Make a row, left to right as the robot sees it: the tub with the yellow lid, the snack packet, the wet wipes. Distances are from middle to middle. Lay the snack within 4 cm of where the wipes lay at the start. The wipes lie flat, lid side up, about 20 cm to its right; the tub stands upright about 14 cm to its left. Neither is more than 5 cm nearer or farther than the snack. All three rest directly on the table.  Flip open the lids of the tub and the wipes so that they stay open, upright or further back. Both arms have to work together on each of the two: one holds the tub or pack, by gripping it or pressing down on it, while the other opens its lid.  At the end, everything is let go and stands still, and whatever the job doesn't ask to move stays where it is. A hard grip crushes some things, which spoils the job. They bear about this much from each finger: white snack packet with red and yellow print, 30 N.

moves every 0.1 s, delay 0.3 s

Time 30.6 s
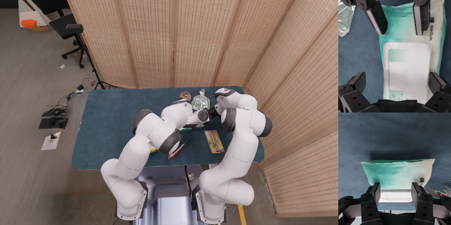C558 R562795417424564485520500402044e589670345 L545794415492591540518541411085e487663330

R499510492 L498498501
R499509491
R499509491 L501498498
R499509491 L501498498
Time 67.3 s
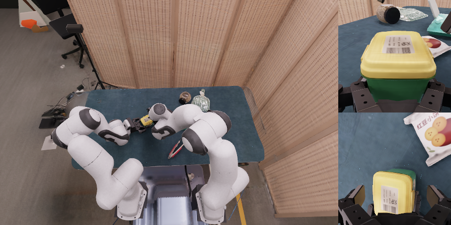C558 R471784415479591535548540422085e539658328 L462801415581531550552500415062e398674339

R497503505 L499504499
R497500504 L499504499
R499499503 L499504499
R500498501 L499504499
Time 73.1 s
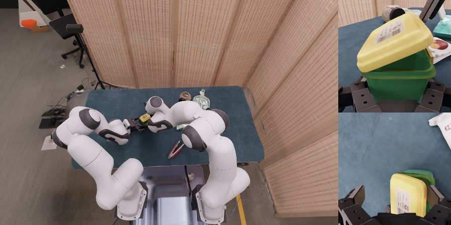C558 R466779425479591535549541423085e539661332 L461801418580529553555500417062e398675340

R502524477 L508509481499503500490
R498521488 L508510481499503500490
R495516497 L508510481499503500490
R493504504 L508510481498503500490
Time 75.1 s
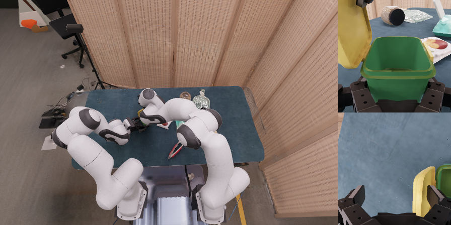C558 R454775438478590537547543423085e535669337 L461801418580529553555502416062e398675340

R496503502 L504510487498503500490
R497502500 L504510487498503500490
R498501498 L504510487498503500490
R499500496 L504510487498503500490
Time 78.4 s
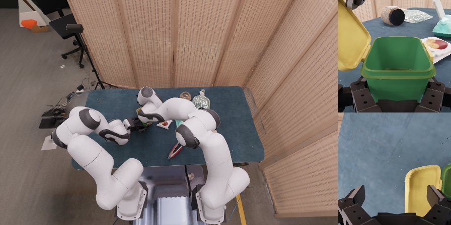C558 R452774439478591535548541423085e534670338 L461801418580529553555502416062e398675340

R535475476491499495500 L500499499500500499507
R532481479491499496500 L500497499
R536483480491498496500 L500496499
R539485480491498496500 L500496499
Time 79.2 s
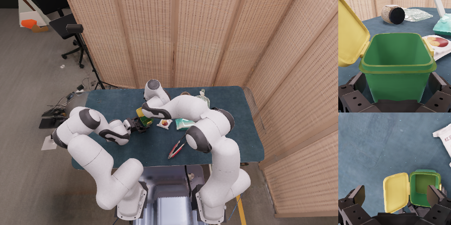C558 R469760431485595526549530418085e544657329 L461802418580529553555502416085e397676340

R536487484492498496500 L474485481
R538486483492498496500 L468482474
R533488484492498496500 L471482474
R535487484492498496500 L472475473
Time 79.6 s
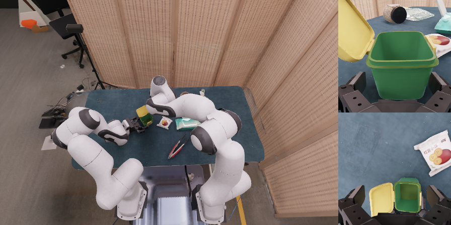C558 R480757429489598519550522416085e548653326 L458802418579529554555503417085e397675339

R533487484492498496500 L476471474
R532488485493498497500 L480469476
R522491489495498498500 L487475479
R513495492496498498500 L492475482
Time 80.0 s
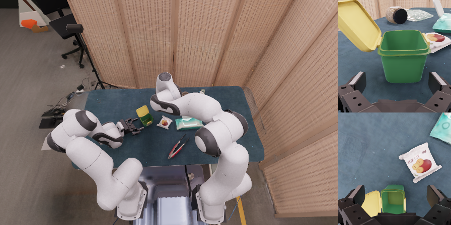C558 R491754426493599513551514415085e552650322 L449799413579528555556504417085e396671334

R505498494497498499500 L496476483
R501499495 L497477485498501499500
R500499496 L497478485
R500499496 L497480486
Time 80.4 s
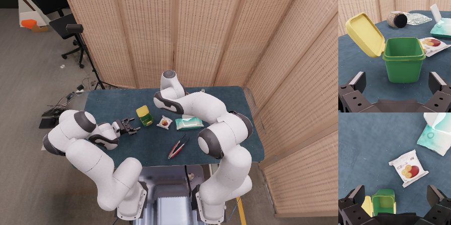C558 R498751424495599509551510415085e554648320 L444793410579528555556504417085e398666330

R500498498 L497481486497501498500
L498483487497501498500
L498483487497501498500
R500499502 L498484487498501498500
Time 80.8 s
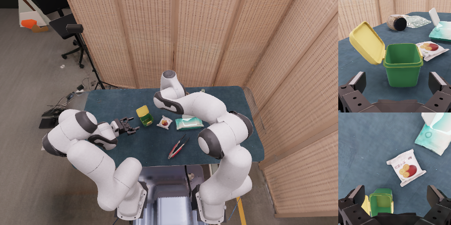C558 R498752423495600507552509415085e554648320 L443789409579529555556505417085e401662328

L499487487498502499500
R499500502 L500490487498502499500
R499500502 L501492488497502498500
R499500502 L502493488497501498500
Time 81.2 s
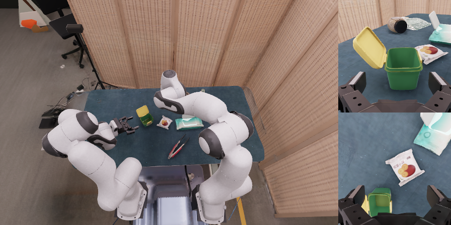C558 R498751422495600507553508416085e555648320 L443786409579529555556504417085e403659326

L502494489497501498500
L501494489498501498500
L501495491
L500496494
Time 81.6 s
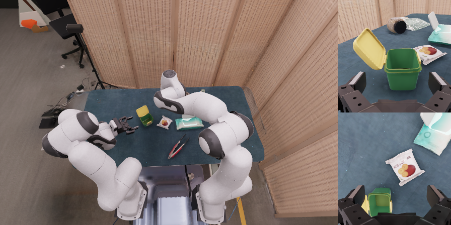C558 R498751422495600507553508416085e555648320 L442785408579529554556504417085e403658325

L501497497
R499502501 L502498500
R499502501 L502499501
hold
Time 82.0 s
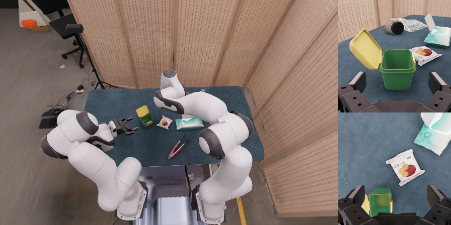C558 R498751423495600507553508416085e555648320 L442784405580528553555502417085e404657324

hold
L499502501
L499502501
L499502501
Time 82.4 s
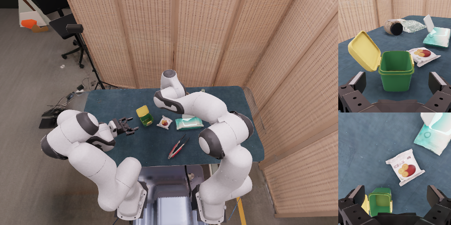C558 R498751423495600507553508416085e555648320 L443783405580528553555502416085e404657323

L499502501
L499502501
L499502501
L499502501
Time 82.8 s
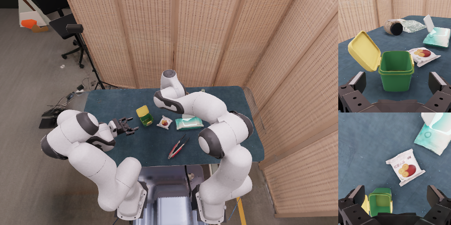C558 R498751423495600507553508416085e555648320 L443783405580528553555502416085e404657323

L499502501
L499502501
L499502501
L499502501
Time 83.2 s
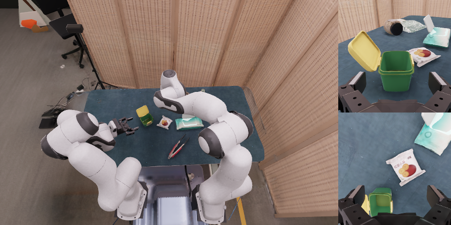C558 R498751423495600507553508416085e555648320 L443783405580528553555502416085e404657323

L499502501
L499502501
L499502501
hold
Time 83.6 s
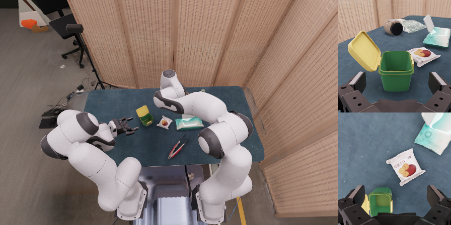C558 R498751423495600507553508416085e555648320 L443783405580528553555502416085e404657323

hold
hold
hold
hold
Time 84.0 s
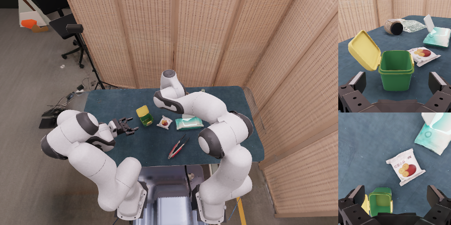C558 R498751423495600507553508416085e555648320 L443783405580528553555502417085e404657323

done
